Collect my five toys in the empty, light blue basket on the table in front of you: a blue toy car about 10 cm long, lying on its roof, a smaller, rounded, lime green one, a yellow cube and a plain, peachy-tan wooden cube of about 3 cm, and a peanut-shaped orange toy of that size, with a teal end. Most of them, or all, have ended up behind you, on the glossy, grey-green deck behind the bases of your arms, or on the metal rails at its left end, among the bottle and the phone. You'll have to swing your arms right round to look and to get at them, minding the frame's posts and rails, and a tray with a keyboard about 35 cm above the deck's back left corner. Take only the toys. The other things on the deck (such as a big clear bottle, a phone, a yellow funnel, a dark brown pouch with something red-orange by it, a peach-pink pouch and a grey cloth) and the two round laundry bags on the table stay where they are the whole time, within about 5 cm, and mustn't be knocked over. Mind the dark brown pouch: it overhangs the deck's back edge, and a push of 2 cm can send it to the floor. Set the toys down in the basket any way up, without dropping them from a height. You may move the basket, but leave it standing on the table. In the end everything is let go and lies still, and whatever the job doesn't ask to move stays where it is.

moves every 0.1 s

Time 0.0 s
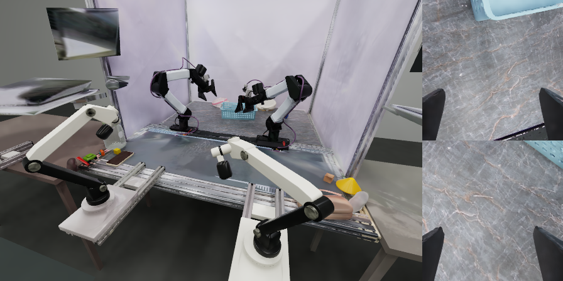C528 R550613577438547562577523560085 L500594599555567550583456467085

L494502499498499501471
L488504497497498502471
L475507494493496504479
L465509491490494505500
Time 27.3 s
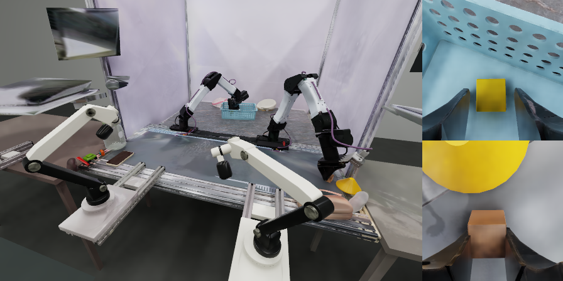C528 R632639417531588464426499433028 L542635651478552582597503524040

R489472514506503503490 L495469480497500502500
R481474518508507506490 L492456476495501499500
R475478518508511508490 L490444474495502495500
R475484514506512508490 L493446476495502493500
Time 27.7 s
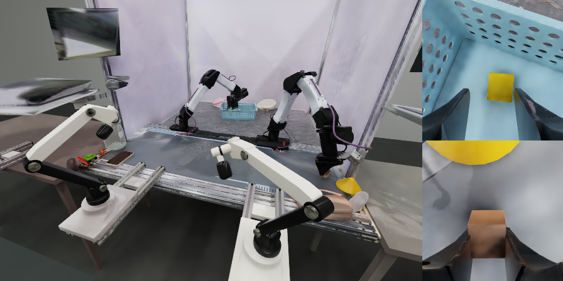C528 R629636422525593472424501435028 L538626647477554581597505525040

R477489518506511508490 L486454473492503491500
R478489520504509508490 L478470468487504493500
R479488521503508508490 L471482465484505495500
R482485526502504507490 L468484464483505494500
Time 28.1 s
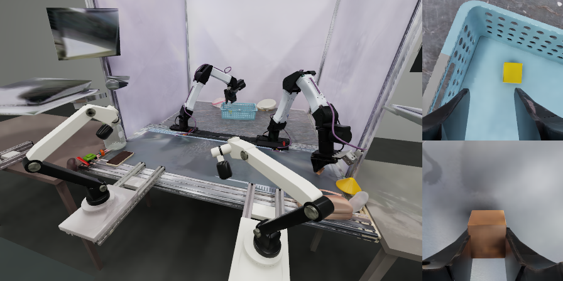C528 R624635427516596476421498439028 L534614641483560579598499522040

R485486531503501506490 L464484466483504493500
R487486534503499505490 L460486469482504493500
R491485534502496505490 L457491470481504494500
R494485535501494504490 L457496469481504494500
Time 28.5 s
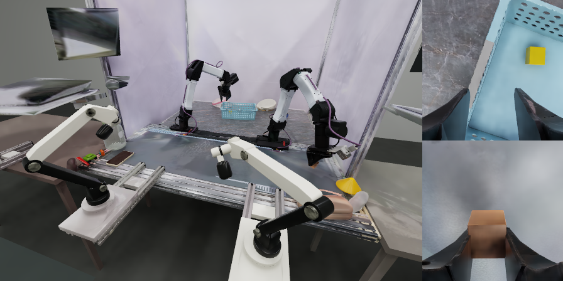C528 R621631435513597478421497438028 L522607635489569572597493521040

R495486534501492504490 L457501468481504495500
R495486536501491504490 L457503467481504495500
R495487536501490504490 L458503467481504495500
R496488534502490504490 L463504469482504495500
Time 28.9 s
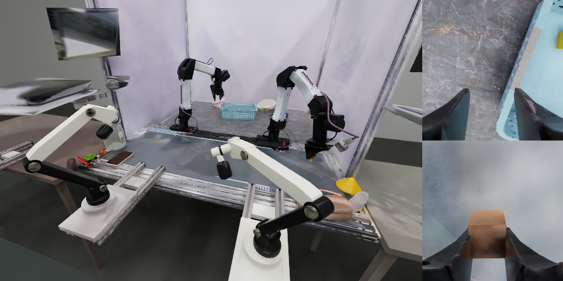C528 R621628444512597480427495431028 L508605630493577563597491523040

R497488538502488504490 L463505468483505495500
R497488542502487505490 L463506467483505495500
R497489549503485506490 L460508465482505494500
R497489551503485507490 L460506465483504494500
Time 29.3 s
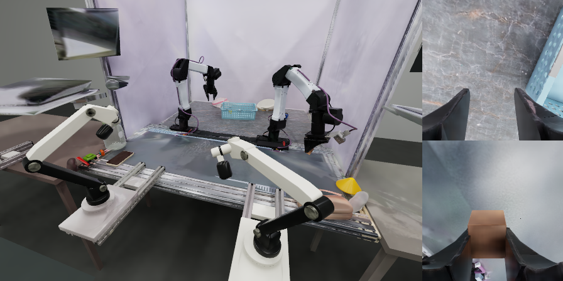C528 R623624455512598482438494422028 L496604625496584555596488524040

R497490550504485507490 L462506463483504493500
R497492550504485508490 L463507462483504493500
R496494551505485508490 L464508461483504493500
R496495551504485508490 L464508460483503493500
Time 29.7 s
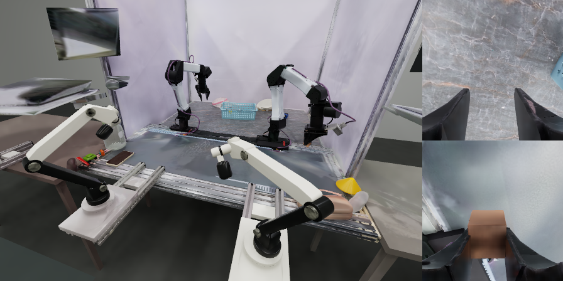C528 R626621468510598486453493412028 L482604619500588547595485528040

R494497551505485508490 L465509459483503493500
R493497550504486507490 L467509459484503492500
R492499550505487507490 L468509458484503492500
R492500550505488507490 L469509457485503492500
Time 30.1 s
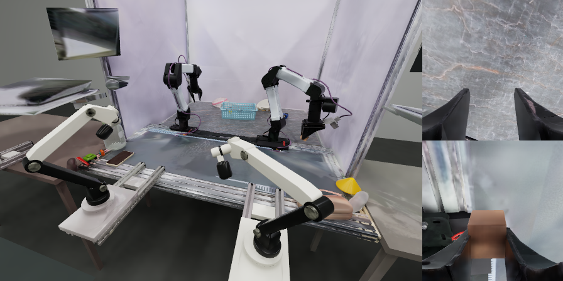C528 R627619482509599491473493404028 L468604611502592540593483534040

R491500550505488507490 L471508457486502492500
R491501549504488506490 L472508457486502492500
R489501548504488506490 L474508457487501492500
R489501547504489505490 L475509457488500492500
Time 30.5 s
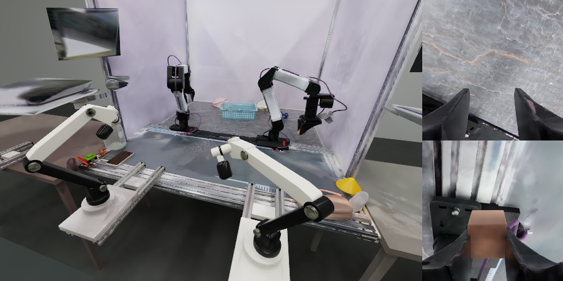C528 R629619496508600495493496400028 L455604603501594534590484542040

R488501546505489505490 L477509456489500492500
R488501546505489505490 L478508457490499492500
R486500546506489505490 L479507458491499493500
R485500546506489505490 L481508459492499493500
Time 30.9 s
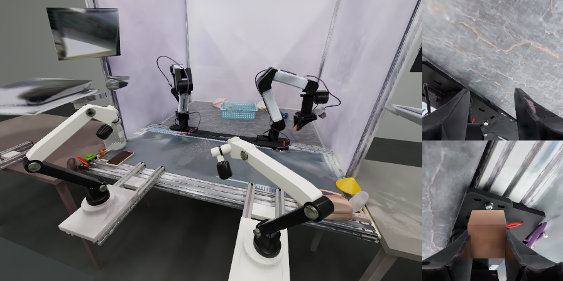C528 R629618510506600499512498401028 L442604593498596528584487552040

R483499546506490505490 L482508460493499494500
R482499545506490504490 L483507461495499494500
R481498544506490504490 L484506463496499495500
R480497543507491504490 L485506465497499496500
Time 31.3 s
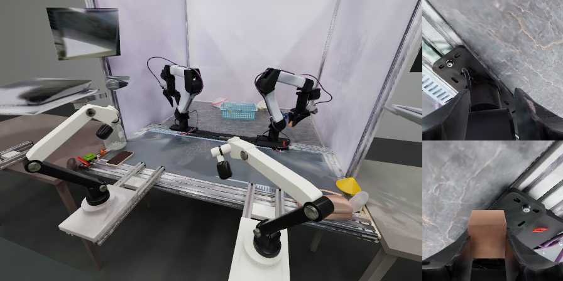C528 R626618524504600505531503405028 L430605581492597523577492563040

R480496542507491504490 L486507466498499497500
R480495542506490503490 L487507468500499497500
R481493542506490502490 L487507468501499498500
R482492543506490502490 L487506469502499498500
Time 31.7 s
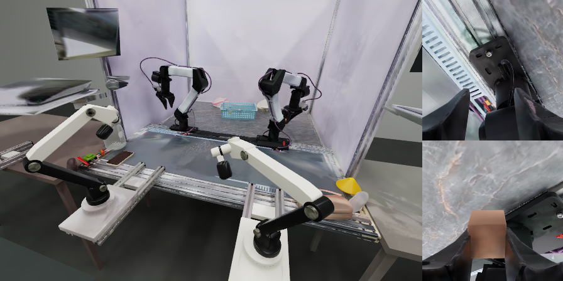C528 R620617536500600509548508412028 L421605568485597517569498572040

R483491543507491501490 L487507471503500499500
R484491543507491501490 L486506472504500500500
R483491543507490500490 L485506474505501502500
R482491544507490500490 L481506475506501504500
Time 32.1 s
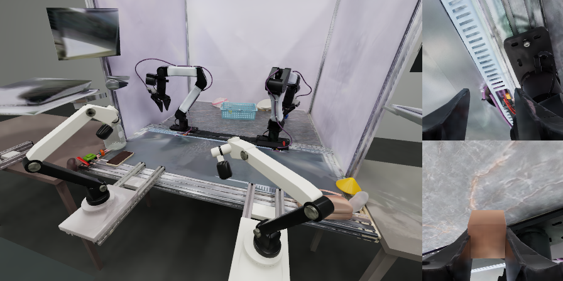C528 R614616547497599512561512422028 L417606554481597512562503579040

R481491544507490500490 L479505475507501506500
R481491544508490500490 L477504475508501507500
R480491543508490500490 L475503474509502508500
R480491543507490499490 L472502474510502510500
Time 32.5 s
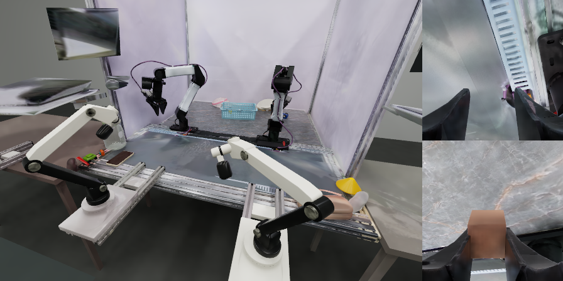C528 R607614559495599516573514433028 L413608541478597511556503583040

R478491543507490499490 L469499474511502512500
R478492544507489499490 L467498473511502514500
R479492543507489498490 L466496473511502515500
R479492543507489498490 L465496473511502516500
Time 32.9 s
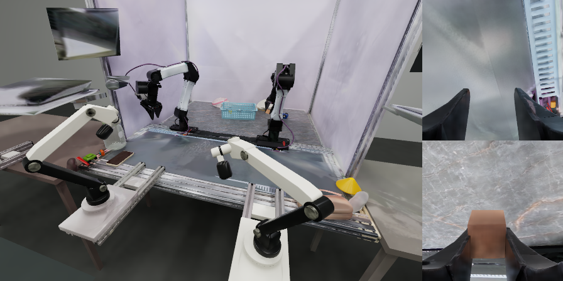C528 R600613571493598519583516447028 L407609529473595514551502586040

R479492543508489497490 L464496473512502516500
R479492542508489497490 L464496473512502516500
R479492542508489496490 L463496473513502517500
R480492542508489496490 L463496473513501517500
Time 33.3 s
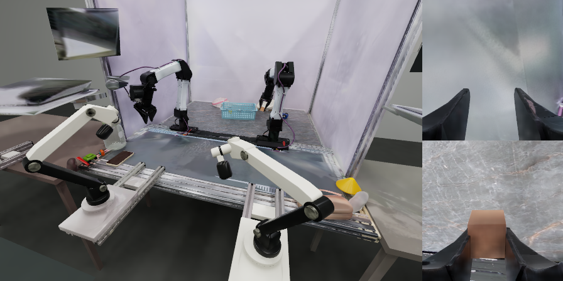C528 R592612582491597522590517460028 L400611516465592519549501587040

R479492543508488495490 L463496473513501517500
R479493542508488495490 L463495473513501517500
R479493542508487495490 L463496474513500518500
R479494541508486495490 L463496474514500518500
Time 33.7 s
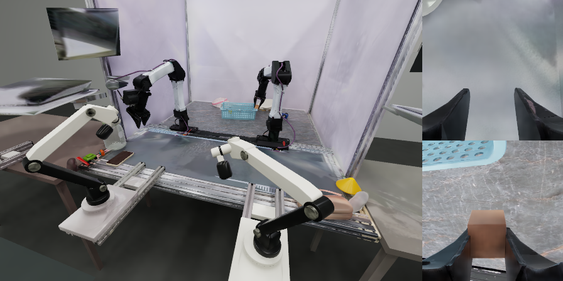C528 R584611593491596525595516474028 L393612503457587524547499588040

R479494541508486495490 L464496474514500518500
R479494541509485494490 L463495473513499518500
R478494541509485494490 L464495474513499518500
R478494541510485494490 L464495475513499519500
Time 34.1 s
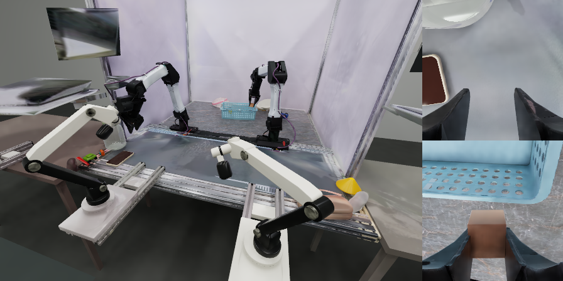C528 R576611604490595529599513489028 L385614491448581527544498590040

R478494542510486495490 L464494474513499519500
R478495542510486495490 L464494475513498519500
R478494543510486495490 L464494475513498519500
R478494543511486495490 L465493476513498520500
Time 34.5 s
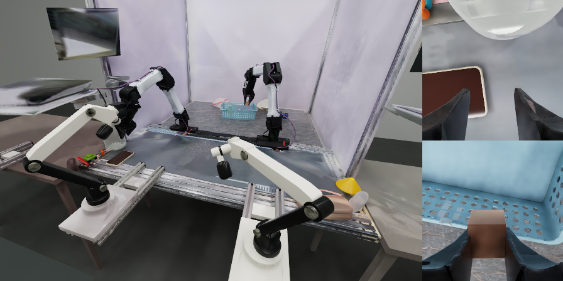C528 R568611616489594533599510505028 L377616478439574529542500591040

R477494542511486495490 L465493475512498520500
R477495541512486495490 L466493476512498520500
R477495541513486496490 L465494476511498520500
R477496541513486496490 L464494476511498521500
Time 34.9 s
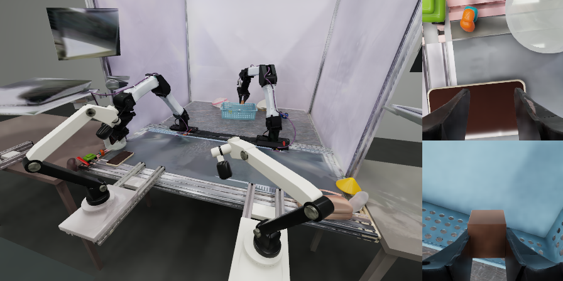C528 R560612626487591538598506519028 L370618466431566528540503592040

R484495531511490497490 L471493487510499518500
R486496531511492498490 L472494491509499517500
R488497527511493498490 L474493494508499516500
R487497529511494499490 L472491492506500516500
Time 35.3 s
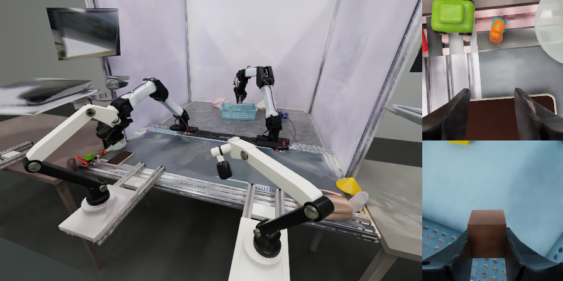C528 R556613633485589543596502528028 L364620460425560527538505592040

R488496526510495499490 L474492495506500515500
R492499519508497499490 L478495504508501512500
R496500514506498499490 L481496512510501510500
R498502511505499499490 L481497517512502509500
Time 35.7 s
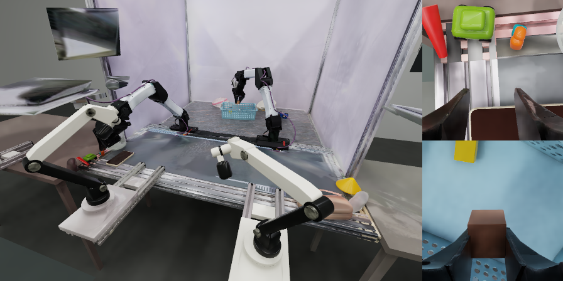C528 R554615636484588545595501532028 L361620456422557524536509593040

R499505508503500499490 L482500520513502508500
R499508506 L484503522514503507500
R499510505502500499490 L484505524514503506500
R500511504501500498490 L483507526514503506500
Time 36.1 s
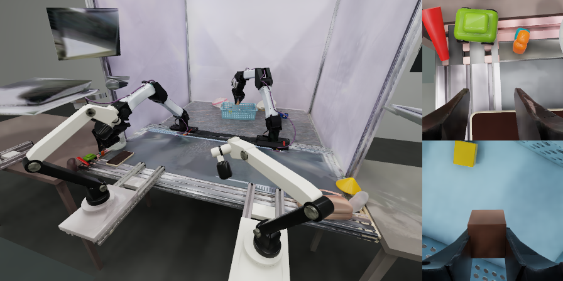C528 R554616637484588545595500532028 L360621456421556525534507594040

R500509503 L484505526514503506500
R500507504 L486503524513503506500
R500504504 L488499521512503506500
R500502504 L490498519511503507500
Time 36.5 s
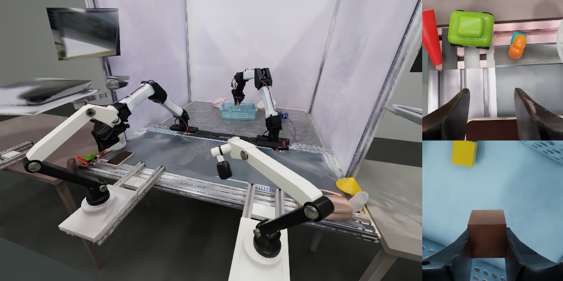C528 R553618637485588545595500532028 L359623457421556525534505594040

R500502504 L490498520511504506500
R500502504 L490498520511504507500
R500502503 L491498519510503506500
R500502502 L493498517509503505500
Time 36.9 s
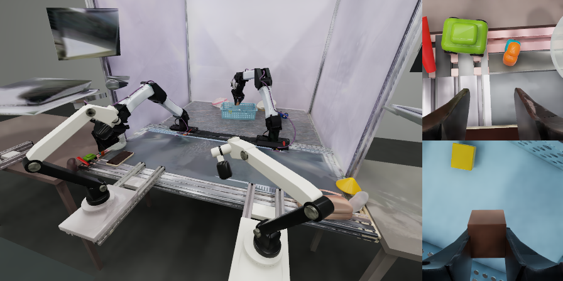C528 R553618637485588546595499532028 L358623460420553529535502594040

R500502500 L495496512507502504500
L496494506504501504500
L499495502502501502500
L500497500
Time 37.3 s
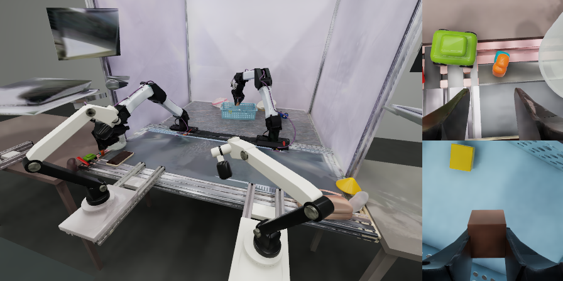C528 R553618638486587546595498532028 L356622462419549533537498593040

hold
L500498497
L499496496
L499496496497500501500
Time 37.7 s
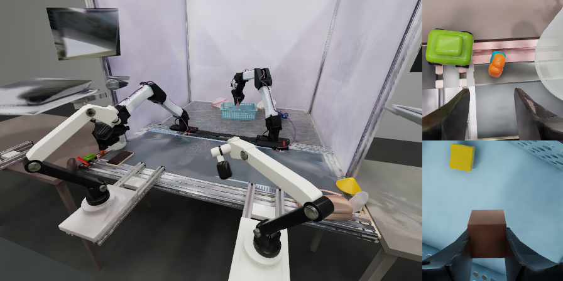C528 R553618638486587546595498532028 L356623463419548534537496593040

L500497496
L500499497
L500499498
hold
L500499498
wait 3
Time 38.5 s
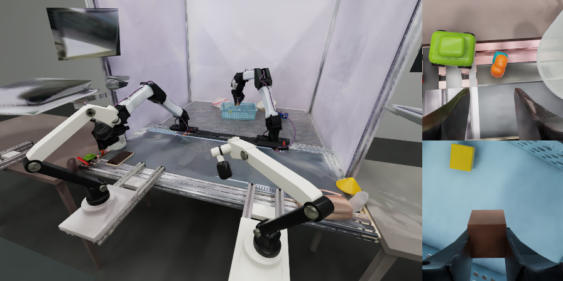C528 R553618638486587546595498532028 L356622462419548534537498593040

hold
hold
hold
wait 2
R500505502501499501490 L498504503500502499500
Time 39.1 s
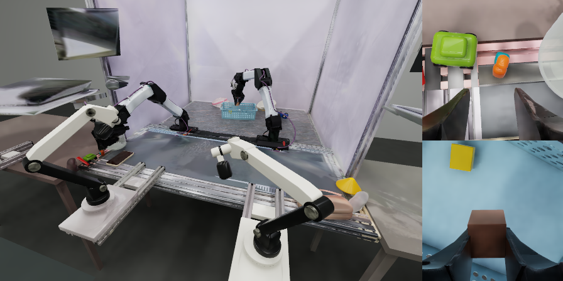C528 R553619638486588546595498532028 L356622462419548533537498593040

R499510504 L495509506500504498500
R498518508502499501490 L492515510500506496500
R496520512504500502490 L490523513500508495500
R496526513504500502490 L489530517501508494500
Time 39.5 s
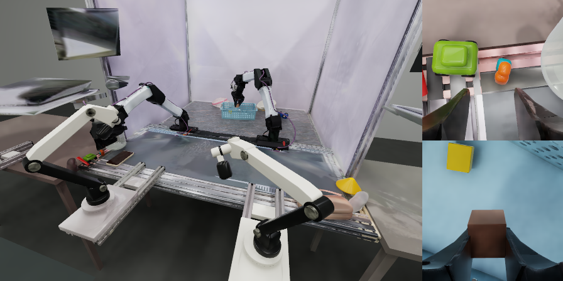C528 R553623638486587546595498533028 L353623463421549536542501591040

R496530511 L491533517501508493500
R497524510 L495526512501506494500
R497519510 L496521507500505495500
R497515510502500501490 L497518506500504495500
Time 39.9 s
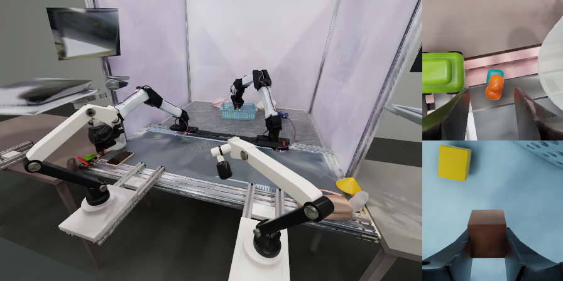C528 R553631638486587546595498533028 L350629467424551541548501588040

R497514509 L497517506501503495500
R498512507 L499516506501502495500
R498511506 L499516507502502495500
R499510505 L500516506502502496500
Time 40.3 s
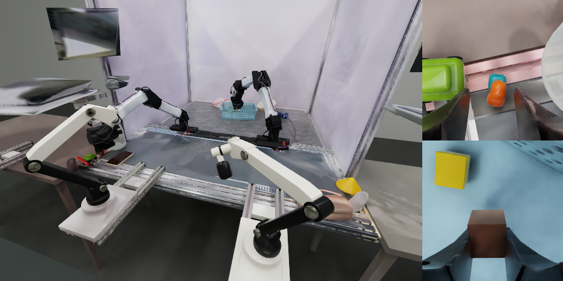C528 R553633639486587547595498533028 L348631468426552542550502586040

R499511505 L499517506502502496500
R499512504 L500516506502501495500
R499512504500500501490 L500515506502501495500
R499511504 L499514506502502496500
